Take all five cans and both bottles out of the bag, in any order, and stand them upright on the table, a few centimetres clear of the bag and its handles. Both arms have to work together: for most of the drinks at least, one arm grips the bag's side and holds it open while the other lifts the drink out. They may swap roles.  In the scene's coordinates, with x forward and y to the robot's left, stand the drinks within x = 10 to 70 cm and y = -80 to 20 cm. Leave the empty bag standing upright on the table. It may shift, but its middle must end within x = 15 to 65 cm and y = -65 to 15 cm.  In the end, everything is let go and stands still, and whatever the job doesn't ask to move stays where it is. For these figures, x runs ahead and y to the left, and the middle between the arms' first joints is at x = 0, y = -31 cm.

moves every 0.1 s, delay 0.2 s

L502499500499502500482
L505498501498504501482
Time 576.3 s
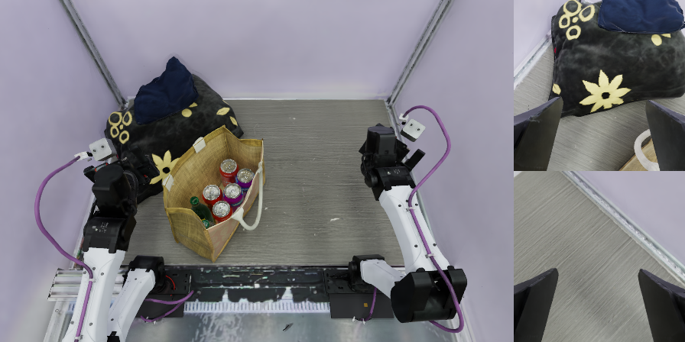C559 R599687376563543564571500430089 L415674360471524593592479534090

L510495502495508502487
L515491503493512503500
L521486504491518503500
L526483504490522504500
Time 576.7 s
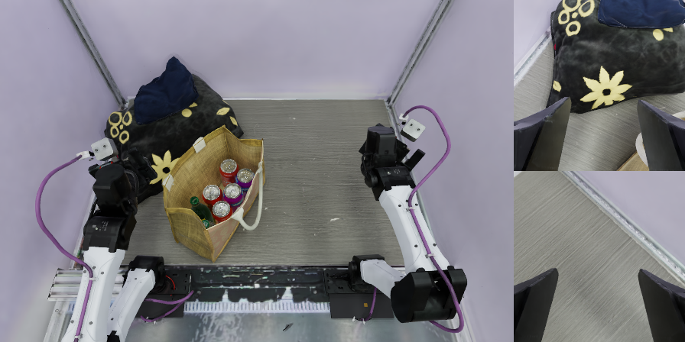C559 R599687376563543564571500430089 L416675360473527592593481532072

L532485503487527505500
L535488503485529505500
L538492502483532506500
L541497500481535506500
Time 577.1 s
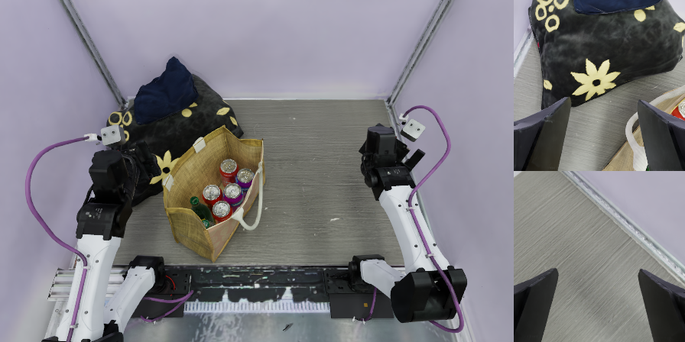C559 R599687376563543564571500430089 L423671362490537592598487516072

L542500498481536506500
L542501496481537506500
L541502494483535506500
L538502493484533505500
